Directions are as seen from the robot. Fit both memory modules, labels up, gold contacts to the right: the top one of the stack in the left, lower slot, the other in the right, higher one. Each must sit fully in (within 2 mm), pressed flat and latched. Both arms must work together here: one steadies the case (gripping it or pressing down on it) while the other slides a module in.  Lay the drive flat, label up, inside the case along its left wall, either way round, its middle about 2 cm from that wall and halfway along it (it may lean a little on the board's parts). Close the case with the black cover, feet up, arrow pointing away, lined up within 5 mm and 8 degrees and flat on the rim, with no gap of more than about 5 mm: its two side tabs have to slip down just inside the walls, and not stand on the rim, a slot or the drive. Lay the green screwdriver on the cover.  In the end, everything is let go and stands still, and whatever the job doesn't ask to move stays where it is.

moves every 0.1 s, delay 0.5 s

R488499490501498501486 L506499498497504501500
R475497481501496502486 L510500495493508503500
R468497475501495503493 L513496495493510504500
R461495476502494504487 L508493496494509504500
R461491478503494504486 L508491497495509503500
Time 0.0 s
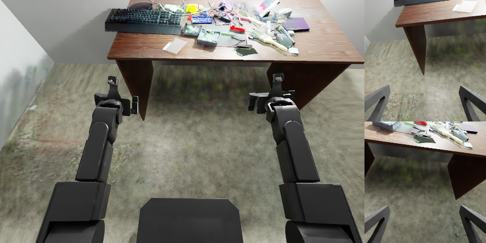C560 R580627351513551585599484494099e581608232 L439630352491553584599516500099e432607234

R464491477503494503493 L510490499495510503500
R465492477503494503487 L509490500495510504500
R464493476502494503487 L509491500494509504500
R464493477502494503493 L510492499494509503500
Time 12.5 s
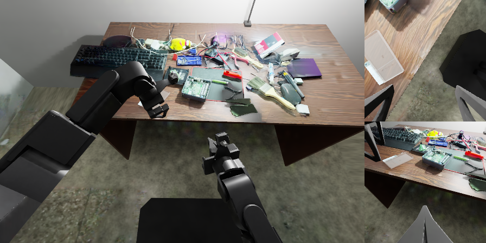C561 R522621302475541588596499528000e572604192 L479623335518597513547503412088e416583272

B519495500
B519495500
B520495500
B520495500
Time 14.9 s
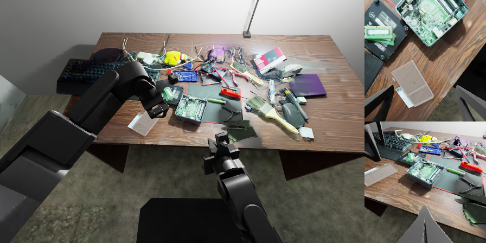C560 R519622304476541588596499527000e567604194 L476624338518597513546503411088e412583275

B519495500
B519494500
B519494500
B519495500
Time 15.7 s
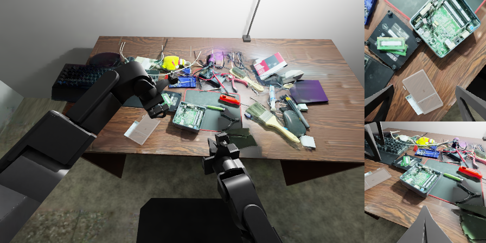C560 R518621304475541588596499528000e568604194 L475623336518597513547503412088e412583273

B520495500
B519495500
B519495500
B519495500
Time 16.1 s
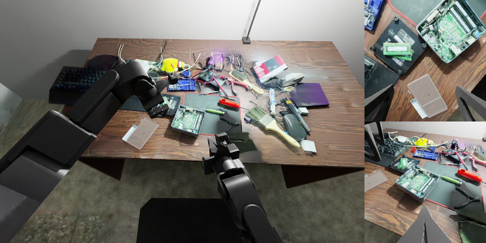C560 R520624298476541588596499527000e569607188 L477626331518597513547503412088e414586268

B519495500
B520495500
B520495500
B520495500
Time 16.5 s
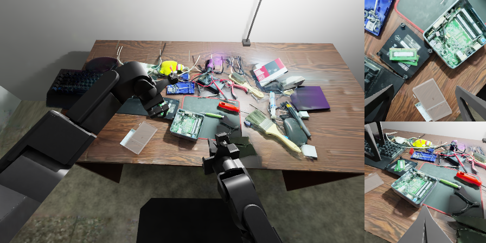C560 R520621302477541588597499526000e567604191 L478623335519597512545503411088e413583274

B520495500
B520495500
B519495500
B519495500
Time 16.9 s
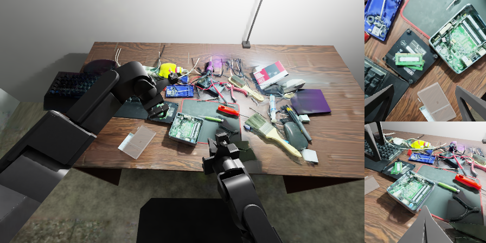C560 R518621306475541588596499528000e568604196 L475623339518597513547503412088e412583276

B519495500
B515496500
B510497500
B505498500
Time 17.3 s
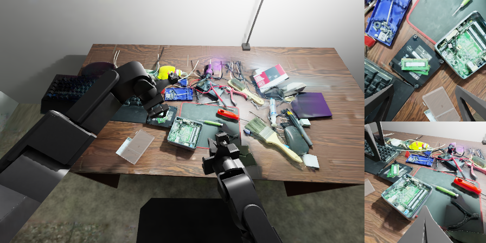C560 R522623302476541588596499527000e571605191 L479625335518597513546503411088e416585272

hold
hold
hold
R488510502 L499505501
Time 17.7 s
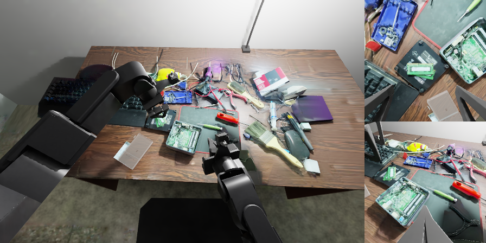C560 R521622303475541588596499527000e570605193 L478625336518597513547503412088e415584273

R477519503 L498511502
R466528503497499501500 L496515501499500501500e493490507
R473522502497499501500 L496512500e491486509
R484523501e497504512 L490513502499500504500
R490525501e504503512 L492511506
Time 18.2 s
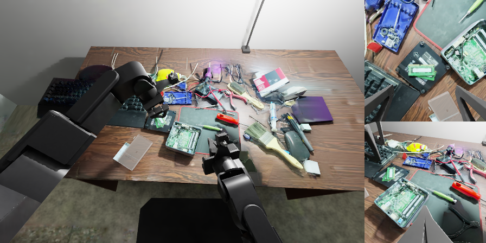C560 R521622303476540589596499527000e569606193 L478624335519597513547503412088e414584273

R489527500 L495514502
R497519498 L496515501499501502500e497492507
R500511498 L496516501e497490508
R500504499 L492513502
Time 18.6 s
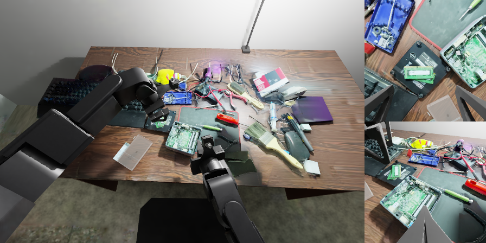C560 R512630304477540589597500525000e564607195 L478629335519597512547502412088e413582274

R501504499e510501507 L492507504
R500504499e511501508 L495507502
R500504500 L497508502
R501504500 L497508502e499495505
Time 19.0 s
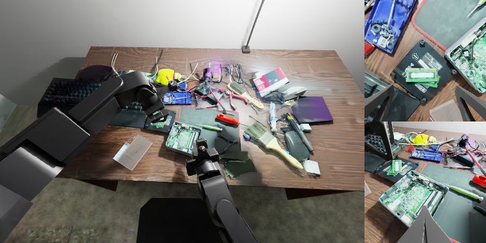C560 R509635304475541588596500527000e564608198 L477634336519598512546502411088e412581275

R501503500 L498508501e500495506
L496507501
L495504503
Re507501506 L496503502
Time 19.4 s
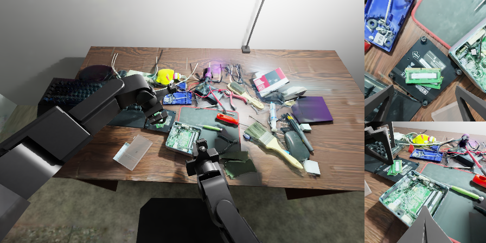C560 R509635304475541588596500528000e566608199 L476638336518598512546502411088e412579276

Re507501505 L497501502
L497501502
L497500502
L498500502
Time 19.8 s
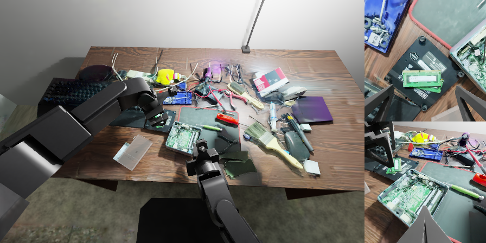C560 R509636304475541588596500527000e566608200 L476640336518598511545502411088e412579277

L498500502
L498500502
hold
hold
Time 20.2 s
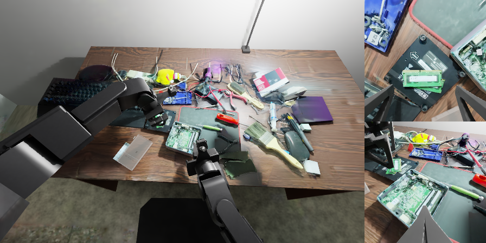C560 R510636304475541588596499528000e568608201 L476641336518598511546502411088e412579277

hold
hold
hold
R500506500 L499504500
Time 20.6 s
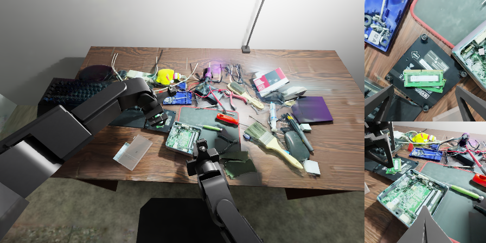C560 R510636304475541588596499528000e568608201 L475641336517598511546502411088e412579277

R500512500 L498510500
R501515500 L498512499
R501514501 L499513498
R501511501 L502512497
R501510499 L504511496
R502510497 L506509496
R503513495e505500502 L506508496
R503514493e505500502 L507507496
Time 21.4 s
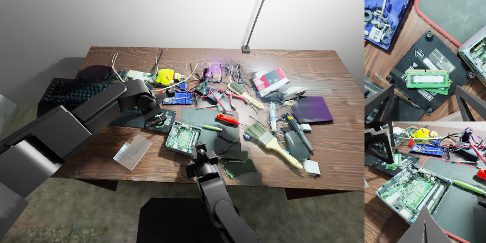C560 R509641303474541587596500528000e568608201 L474644338517598513547503412088e412579277

R503517492496499498500 L509505495
R504519492495499497500 L510504495
R505521491495500497500 L510502496
R504523490494500497500 L510502496
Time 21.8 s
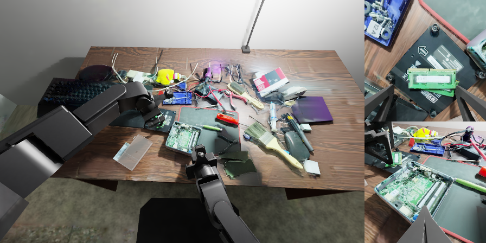C560 R509642303475539589596501527000e568608201 L472647338516598513547504412088e412579277

R504526488493499497500 L511503495
R504526488493499497500 L510503495
R505526488493500496500 L510502496
R504526488493499496500 L507502496
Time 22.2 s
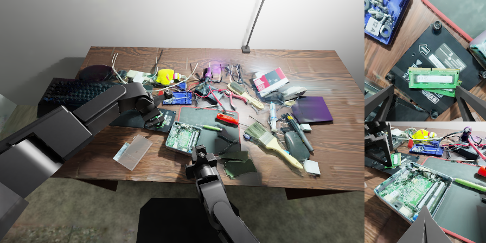C560 R509642303475538589596501527000e568608202 L471647338515598513547504412088e412579277

R504526488493499496500 L503502497
R504526488493499496500 L501502498
R504526488494499497500
R505526488494499496500
R505526488493499496500
R505526488493499496500
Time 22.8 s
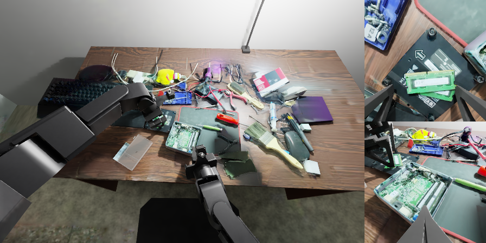C560 R509642303475538589596501526000e568608202 L474647338517598512547503412088e413579278

R504526488493499496500
R505526488493499496500
R505526488493499496500 L500494500
R505526488493499496500 L500488500
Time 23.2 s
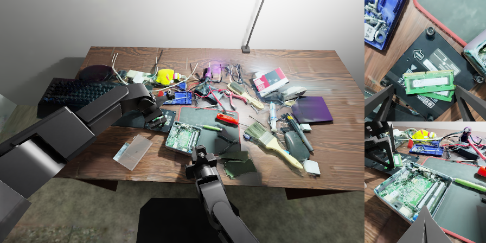C560 R509642303475538589596501527000e568608202 L474648337517598512547503412088e413579277

R505526488493499496500 L501483501
R505526488493499496500 L500478503
R505526488493499496500 L501474503501495499500
R505526488493499496500 L501471503502489499500
R505526488493499496500 L500482502503493499500
R505526488493499496500 L499497499
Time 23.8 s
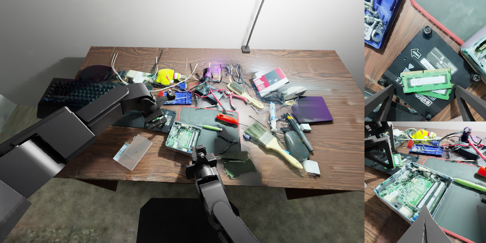C560 R509642303475538589596501527000e568608202 L474647336516598510546502411088e414579277

R505526488493500496500 L494504500
R505526488493500496500 L493505502e495494503
R504526488493499497500 L493507502e496494504
R504526488493499497500 L490505502
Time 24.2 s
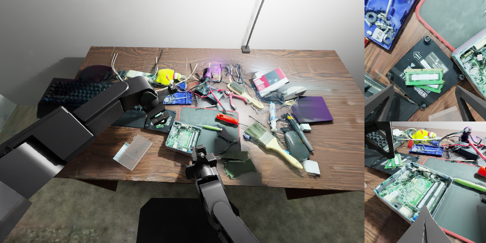C560 R509642303475538589596501527000e568608202 L477639336516598512553502415088e413580277

R504526488493499497500 L488498507
R504526488493499497500 L489496507
R505526488493499496500 L489496507
R505526488493499496500 L489496507
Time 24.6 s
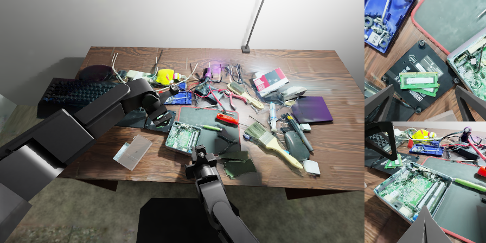C560 R509642303475538589596501527000e568608202 L479641335518598512553501415088e413581276

R505526488493499497500 L490496506
R505526488493500497500 L494497504
R505526488493500496500 L498499502
R504526488493499496500
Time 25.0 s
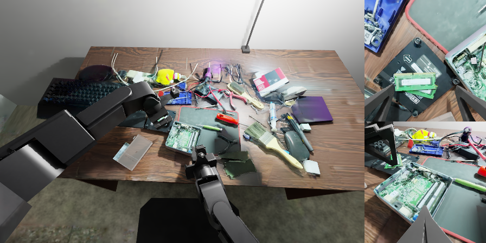C560 R509642303475538589596501527000e568608202 L479643334517598511553501415088e413580276

R503526488493499497500
R505526488493499497500
R505526488493499496500
R504526488493499496500 L499504501
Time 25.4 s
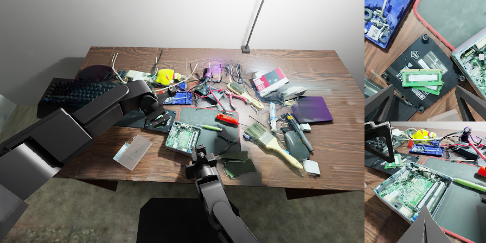C560 R509642303475538589596501527000e568608202 L476642335516598513553502415088e412579276

R505526488493499496500 L499508502
R505526488493500496500 L498511501
R505526488493500496500 L500510500499499500500
R504526488493499497500 L503507499
R504526488493499497500 L505507499
R505526488493499497500 L505508498
R504526488493499497500 L506509497
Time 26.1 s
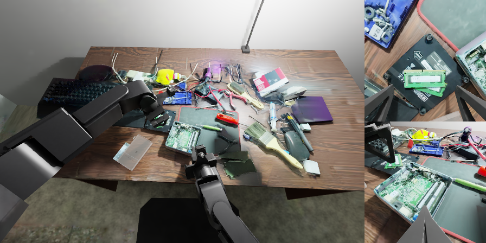C560 R509642303475538589596501527000e568608202 L475643337516598513554502416088e412579276

R504526488493499496500 L508508497
R505526488493499496500 L509506496
R505526488493500496500 L511504496
R505526488493500496500 L512503496
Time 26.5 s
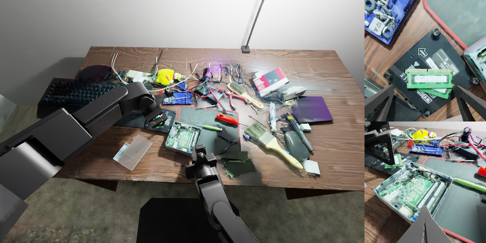C560 R509642303475538589596501527000e568608202 L473646337515598513556502417088e412579276

R504526488493499497500 L512503496
R504526488493499497500 L512503496
R505526488493499497500 L512502496
R504526488493499497500 L509502496
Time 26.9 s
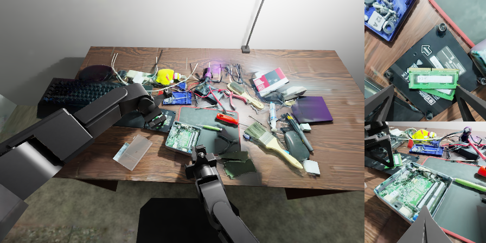C560 R509642303475538589596501527000e568608202 L472647338515598513556503418088e412579277

R504526488493499496500 L504501498
R504526488493499496500 L501501498
R505526488493499496500 L501501498
R505526488493500496500 L502501498
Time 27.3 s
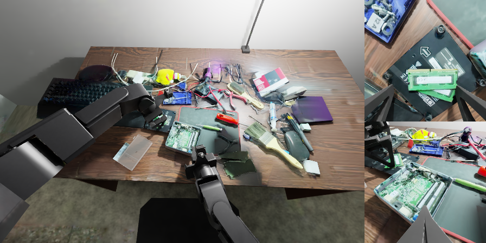C560 R509642303475538589596501527000e568608202 L473648338515598513556503417088e413579277

R505526488493500496500 L501501498
R504526488493499497500 L501501498
R504526488493499497500
R505526488493499497500
R504526488493499497500
R504526488493499496500
R504526488493499496500 L500494500
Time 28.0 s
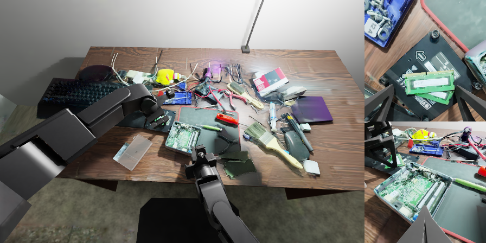C560 R509642303475538589596501527000e568608202 L474648337516598513555502417088e414580277

R505526488493499496500 L500489500
R505526488494500496500 L501482501
R505526488494500496500 L500479502
R504526487493499497500 L501475504502495499500
R504526487493499497500 L500472503502490500500
R505526488493500497500 L500483501502493499500
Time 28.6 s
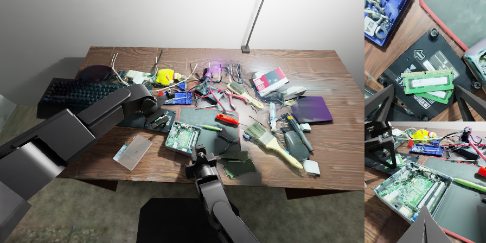C560 R509642303475538589596501527000e568608202 L475648337515598512555502416088e414580277

R505526488493499497500 L500498499
R504526487493499497500 L495506500e496495502
R504526487493499496500 L493506502e495493504
R505526488493499496500 L490507502
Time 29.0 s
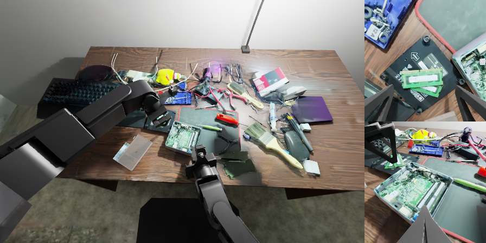C560 R509642303475538589596501527000e568608202 L477639336513598513560503420088e414580276

R505526488493500496500 L487502508
R505526488493500496500 L487499508
R504526488493499497500 L489497507
R504526487493499497500 L489496507
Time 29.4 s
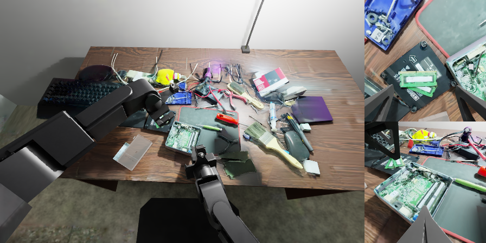C560 R509642303475538589596501527000e568608202 L480640334516598514560501420088e414581276

R505526488493500497500 L490496507
R504526487493499497500 L490497506
R504526487493499497500 L493499503
R504526488493499497500 L497500501
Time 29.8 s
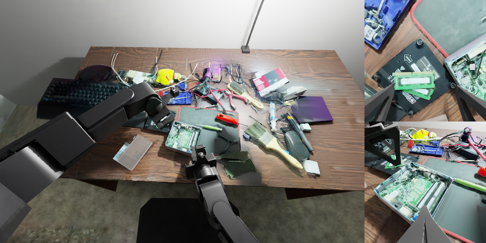C560 R509642303475538589596501527000e568608202 L480642334516598513560500420088e414581276

R505526487493499497500
R504526488493499497500
R505526488493500496500
R505526488493500496500 L498504502
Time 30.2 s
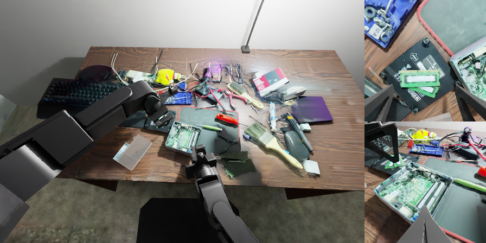C560 R509642303475538589596501527000e568608202 L477642335515598514561502421088e413580276

R504526487493499497500 L497509502
R503526487493499497500 L498508500
R504526487493499497500 L499508499
R504526488493499497500 L501508500500499500500
R505526487493500496500 L501508499
R505526487493500496500 L504508497
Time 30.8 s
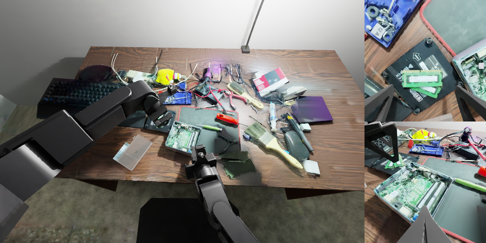C560 R509642303475538589596501527000e568608202 L477642336515598515562502421088e413580276

R504526488493499497500 L505509497
R504526487493499497500 L505510496
R505526488493499497500 L506510496
R504526487493499497500 L508507496
